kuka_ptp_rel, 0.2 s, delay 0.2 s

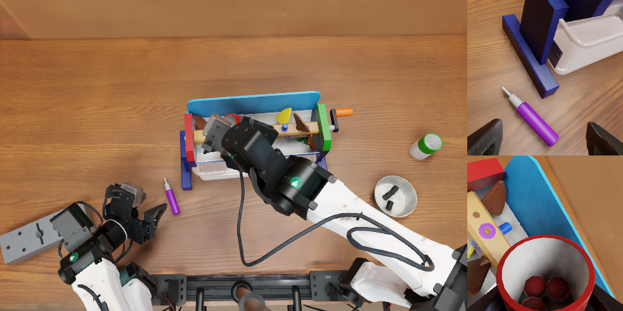R joints 50 83 71 -32 26 -29, 319 17 264, 76 24 -61, 64 -46 62, 51. L joints 38 43 19 -44 53 47, 194 227 123, 66 -50 -56, -45 -86 24, 59. Camera 29 40 917, 33 -1 -94, -2 -100 1

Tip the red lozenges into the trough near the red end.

R: PTP_REL {A1 0.01, A2 0.08, A3 -0.03, A4 0.01, A5 0.03, A6 0.03}
R: GRIP(39.5)
L: GRIP(59.8)
